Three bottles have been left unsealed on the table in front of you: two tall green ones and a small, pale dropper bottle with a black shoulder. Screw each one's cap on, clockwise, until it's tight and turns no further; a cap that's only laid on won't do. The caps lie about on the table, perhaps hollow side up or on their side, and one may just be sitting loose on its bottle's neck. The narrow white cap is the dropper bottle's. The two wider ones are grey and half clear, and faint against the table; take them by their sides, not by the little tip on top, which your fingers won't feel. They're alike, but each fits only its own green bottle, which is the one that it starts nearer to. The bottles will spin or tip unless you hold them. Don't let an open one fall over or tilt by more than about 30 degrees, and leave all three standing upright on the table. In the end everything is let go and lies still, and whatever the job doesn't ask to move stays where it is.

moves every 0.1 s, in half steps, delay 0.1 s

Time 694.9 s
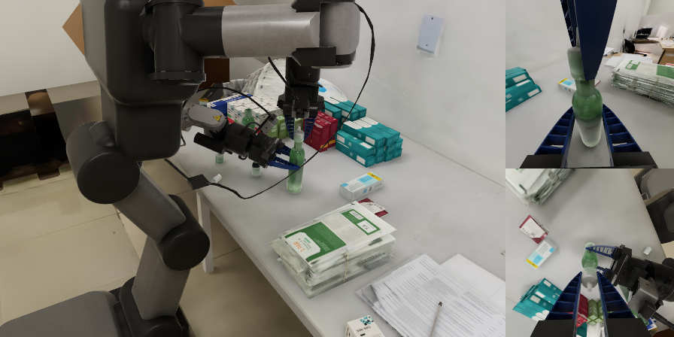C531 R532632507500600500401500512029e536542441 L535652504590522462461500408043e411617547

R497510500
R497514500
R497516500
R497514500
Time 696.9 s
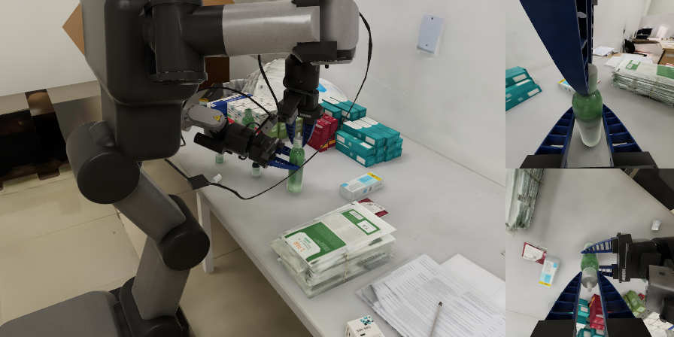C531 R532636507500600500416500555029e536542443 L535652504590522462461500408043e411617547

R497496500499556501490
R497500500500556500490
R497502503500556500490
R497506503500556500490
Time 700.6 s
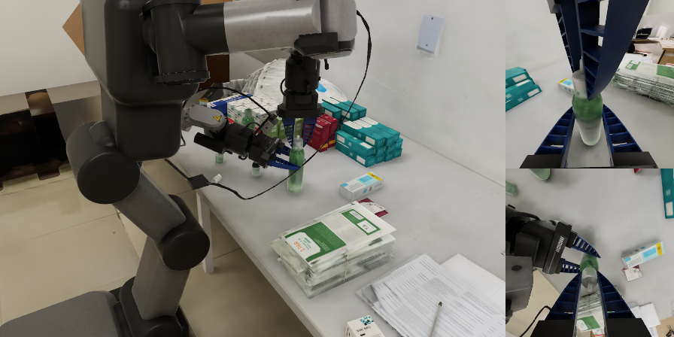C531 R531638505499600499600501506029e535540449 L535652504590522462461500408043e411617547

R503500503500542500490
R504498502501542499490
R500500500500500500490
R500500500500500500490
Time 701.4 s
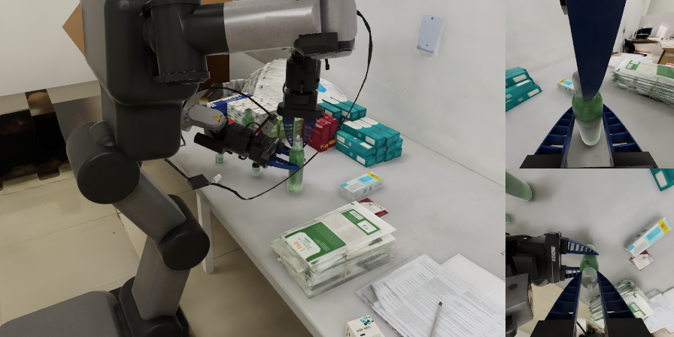C531 R531638505499600499598501479029e535540449 L535652504590522462461500408043e411617547

hold
R501502501
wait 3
R500506500500518500490
R500504500500534500490
R500500500500500500490
R500500500500500500490
R500500500500510500490
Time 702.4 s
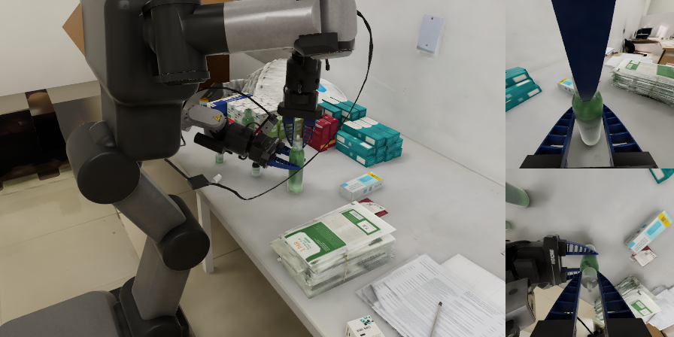C531 R531638505499600499596501470029e535540449 L535652504590522462461500408043e411617547

hold
hold
hold
R500500500500500500523 L500500500500502500522
R500500500500500500523 L500500500500502500522
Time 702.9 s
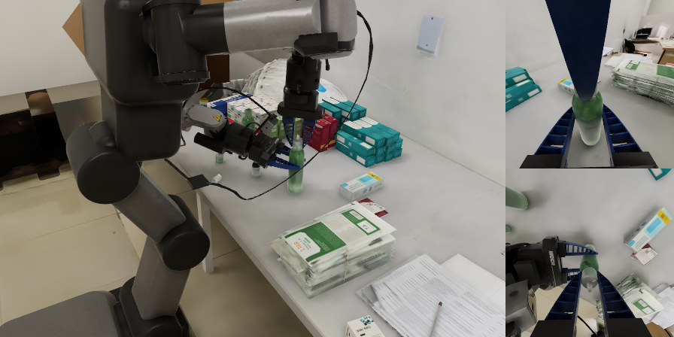C531 R531638505499600499595501468030e535540449 L535652504590522462461500408044e411617547

R500500500500500500519 L500500500500500500519
hold
hold
hold
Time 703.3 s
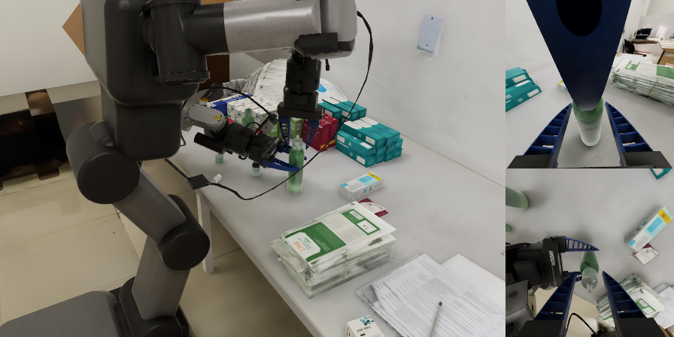C531 R530638505498600499595501468050e535540449 L535652504590521461461500408063e410617548

hold
R503470503 L473496512
R501440504 L449490524
R504436518526494495505 L425496541511500520500
R502450526548490493505 L418498548520500536500
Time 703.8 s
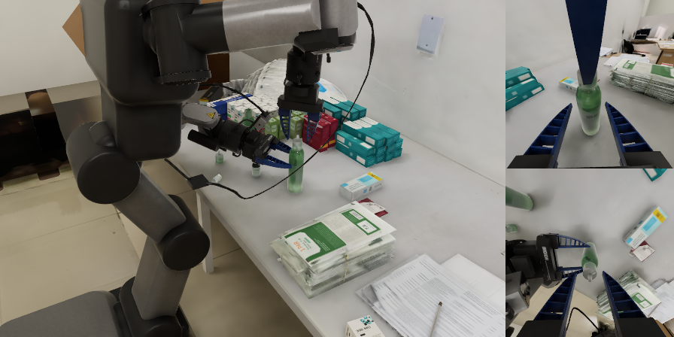C531 R531631506499600502595502468051e535537445 L529650506589523460459501409063e404617548

R498464521555492491507 L413506574526494547500e435488426
R494472525557492493505 L412512584529494550500e462490486
R491476528555490491507 L423502568527500546500
R494480525555492489505 L428502561524502543500
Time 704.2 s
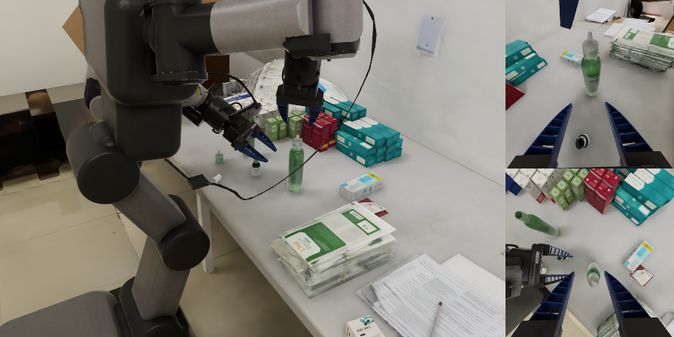C531 R531623513504591541597507476059e532534424 L511652518575557467458502409063e394615538

R491482528557492490507 L429500562526504542495e523504564
R488488525555492491505 L431500561526504542495e535504586
R490490524554494490507 L432500559527506543495
R488490525554496490500 L432500556524506543500
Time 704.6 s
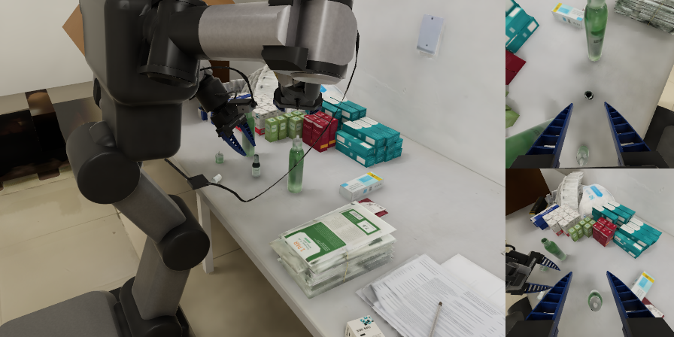C531 R531618521508565575599505485067e525541409 L495654530551583477456502410059e400613552

R489488529558496489500e436648433 L432502565527512543500
R492490530563498487500e411680441 L425504572530512546500e635332697
R502490520553502488500e410658458 L429510576531510545500e620352615
R513496507541508494500e420620474 L435518568527510543500
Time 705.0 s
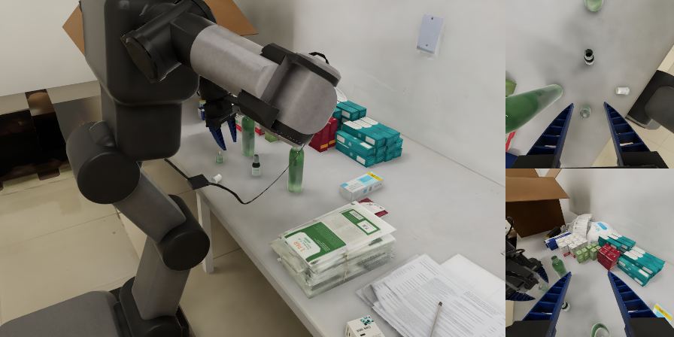C531 R527614528507534594600500493071e517561401 L479655541519598490452500412058e420592592

R513504499517508500500 L462528542518506530500
R506502500 L487536518510502516500e540476501
L496524501503502506500e523488501
L500508503
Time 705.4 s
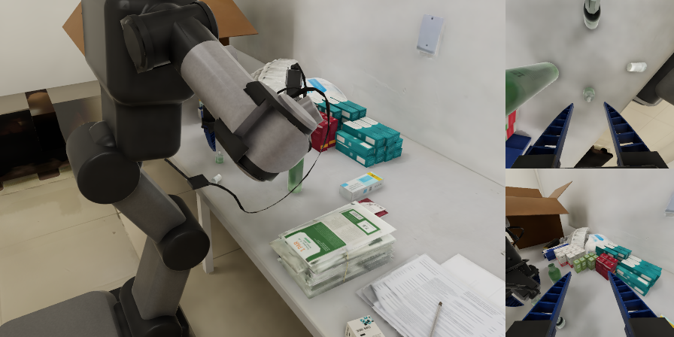C531 R529615529510522597599500489071e508574398 L472660548501600500449500414058e432580597

hold
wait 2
L501514499
L500526497
L496536496
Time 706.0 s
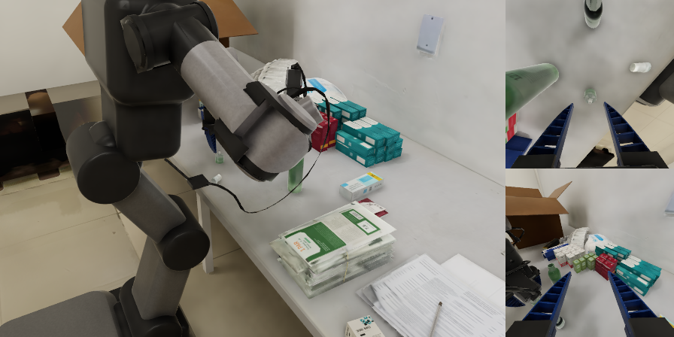C531 R529615529510522597599500489071e508574398 L472662548501600501448501414058e433580597

L494538497e517490498
L496538498e523484501
L500536506
L500526503
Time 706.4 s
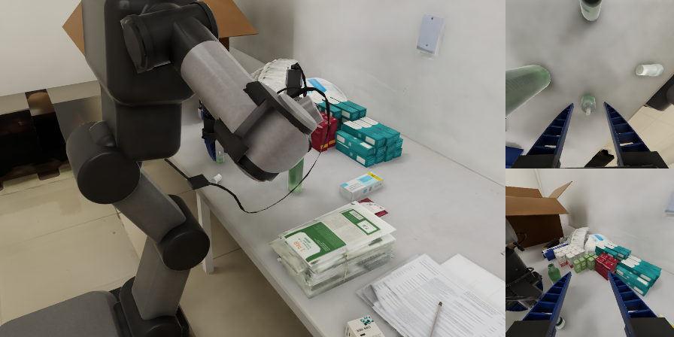C531 R529614529510522597599500489071e508574398 L472670548501600500448501414058e435580597

L497518497
L497508497499500501460e514490500
L497504497499500501460e513486502
L501500504501500499460
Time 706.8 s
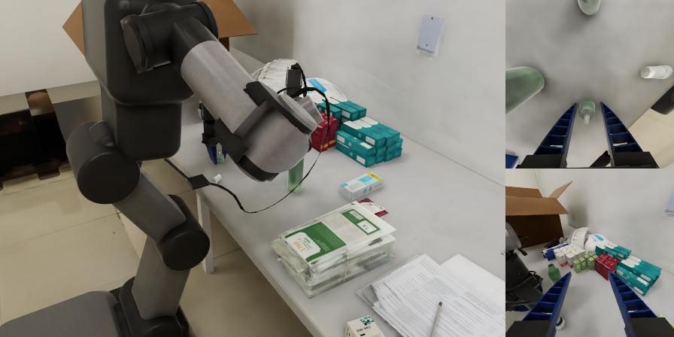C531 R529614529510522597599500489071e508574398 L472673547500600500448500414036e436580596

L500500503500500500474
L500500500500500500474
L500500500500500500474
hold
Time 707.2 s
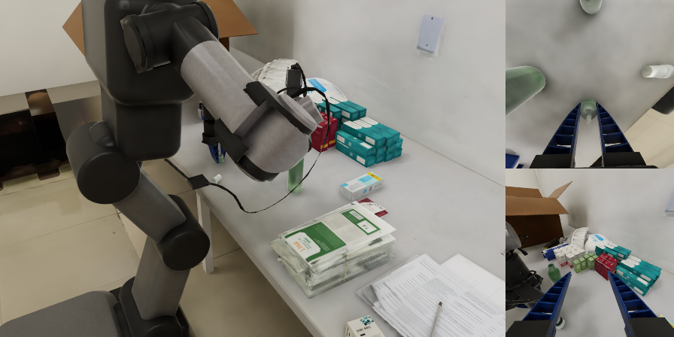C531 R529614529510522597599500489071e508574398 L472673548500600500448500414028e437578597

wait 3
L500470500
L500440500
L510406502500506500490
L511386503500512500490e524416522
R469506511 L541386517500516497490e528402518
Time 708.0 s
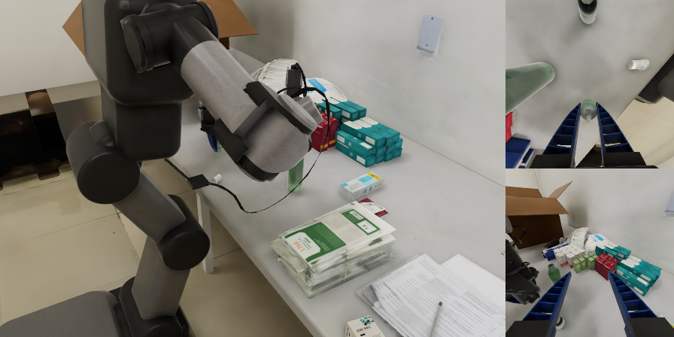C531 R529614529510522597599500489071e508575398 L471659548499600500446499416028e438571599

R440512521 L562396530502516496490
R407530533 L577402537502514496490
R396550539 L578404539501514499490
R397580537 L581408541501514499490e521424493
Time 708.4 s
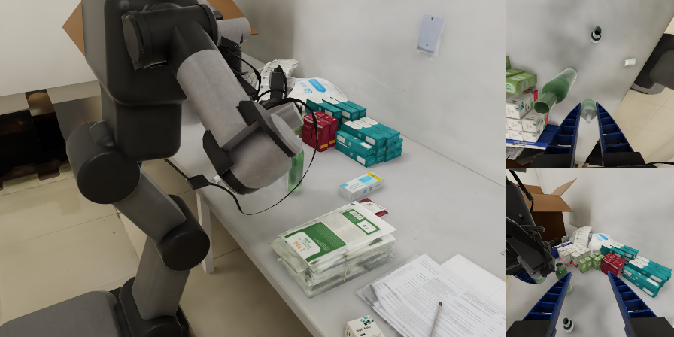C531 R516619534511522597599498489071e500585400 L482639553499600500436500424028e442555601

R412598532e404584536 L584412542500514497490e523426489
R424612528e411570540 L559460530500508497490
R430614528 L528508515
R453584531 L504520502
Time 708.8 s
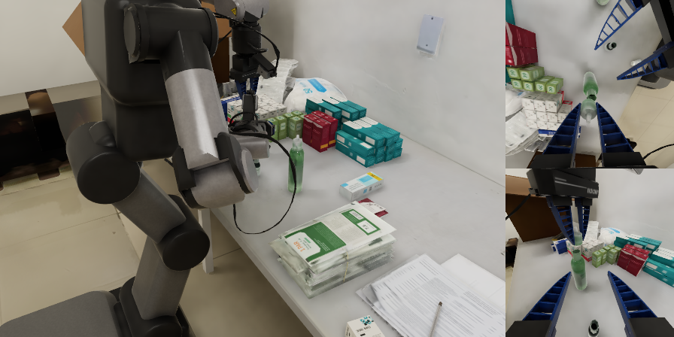C531 R500638541511521597599499489071e484601407 L496626560501600500429501429028e446544599

R474552533 L499510501e506474494
R491518522 Le506470494
R497506508 L500498506
hold
